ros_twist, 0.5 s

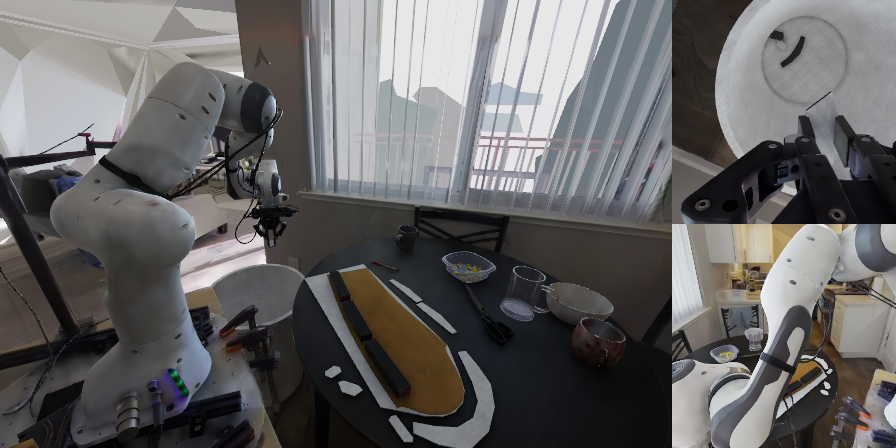R 406 486 111, -2 0 -100, -91 41 2, 21. Camera 57 -507 627, 52 76 -39, 83 -56 0

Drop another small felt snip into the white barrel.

twist: {linear: {x: 0.001, y: -0.001, z: -0.001}, angular: {x: 0.00, y: 0.00, z: 0.00}}
gripper: {position: 0.000}
